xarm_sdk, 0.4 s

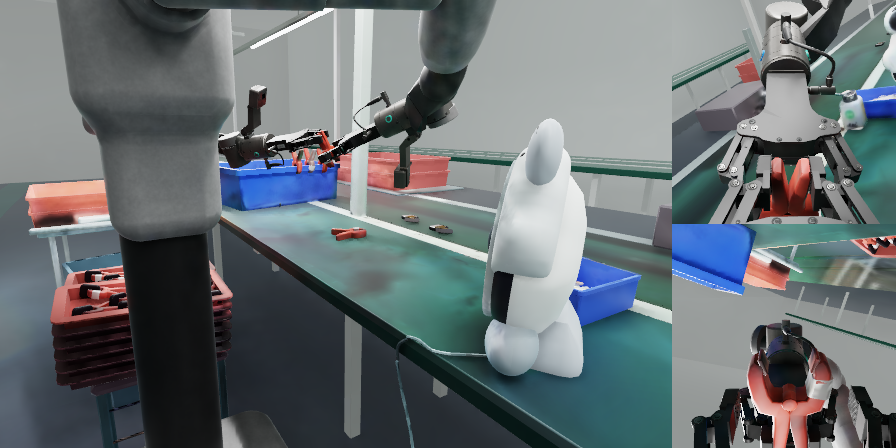R 367 118 194, -40 83 -37, -78 -53 -34, 71. L 349 131 226, 51 -85 14, -78 -52 -34, 24. Camera -93 -682 242, 50 84 -23, 86 -51 0
right.set_servo_cartesian([367.3, 118.4, 194.1, -137.5, 59.6, -17.4])
right.set_gripper_position(837)
left.set_servo_cartesian([349.1, 130.5, 225.5, -68.3, -68.5, -169.6])
left.set_gripper_position(283)

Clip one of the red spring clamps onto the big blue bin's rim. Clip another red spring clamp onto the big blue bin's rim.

right.set_servo_cartesian([380.7, 92.6, 204.1, -140.4, 59.6, -22.5])
right.set_gripper_position(850)
left.set_servo_cartesian([333.6, 156.9, 221.6, -69.0, -68.9, -168.1])
left.set_gripper_position(0)
